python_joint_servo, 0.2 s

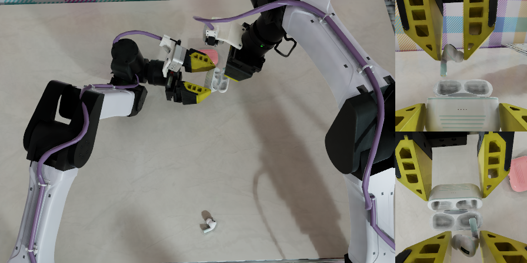R joints 19 131 126 -74 -22 -53, 441 -87 132, 5 43 -90, 97 -25 -6, 23. L joints -21 150 94 68 82 -13, 440 -39 90, -21 -98 3, -98 21 2, 59. Camera -10 -6 795, 42 -1 -91, -4 -100 -1
right.servo_j([0.333, 2.280, 2.205, -1.290, -0.390, -0.932])
right.gripper.move(0.023)
left.servo_j([-0.366, 2.625, 1.645, 1.194, 1.423, -0.219])
left.gripper.move(0.059)

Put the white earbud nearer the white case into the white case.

right.servo_j([0.343, 2.280, 2.177, -1.238, -0.378, -0.917])
right.gripper.move(0.020)
left.gripper.move(0.046)
